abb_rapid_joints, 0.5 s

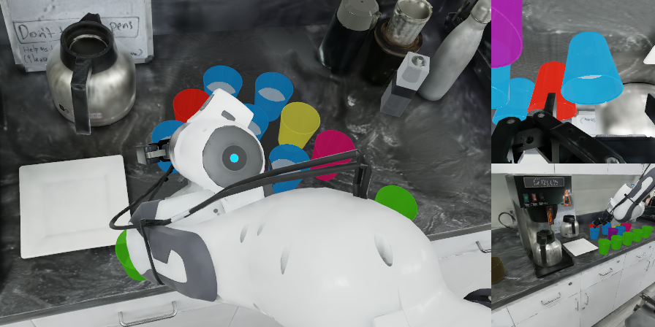R joints 5 15 -2 -133 -3 185 2, 666 44 117, 60 4 -80, -6 100 0, 88. Camera 178 164 854, 49 -26 -83, -24 -96 15
MoveAbsJ [4.9,14.8,-1.6,-132.7,-2.7,185.0,1.9], vmax, fine, tool0;
g_MoveTo 88.4;

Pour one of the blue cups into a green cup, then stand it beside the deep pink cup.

MoveAbsJ [3.3,18.2,-0.3,-130.3,-2.8,186.8,1.6], vmax, fine, tool0;
